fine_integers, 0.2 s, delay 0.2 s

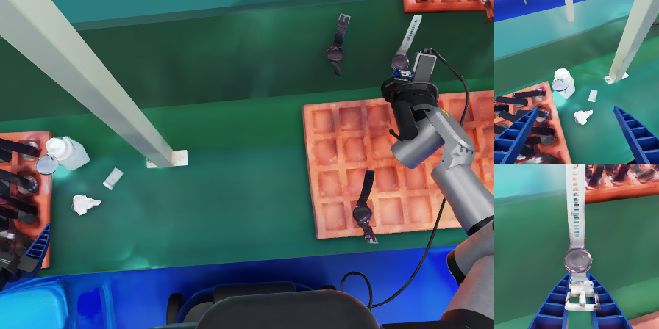R 565 -422 37, 75 -18 -64, -24 -97 0, 19. L 251 418 240, 77 -30 -56, -37 -93 -2, 102. Camera 182 -4 1040, 18 -1 -98, -8 -100 0
56506,-42214,3661,27326,-3311,12887,1945,25123,41757,23965,25829,-5135,13836,10213

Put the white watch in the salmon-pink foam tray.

55761,-42060,3754,27135,-3545,12827,0,25123,41757,23965,25829,-5135,13836,10220
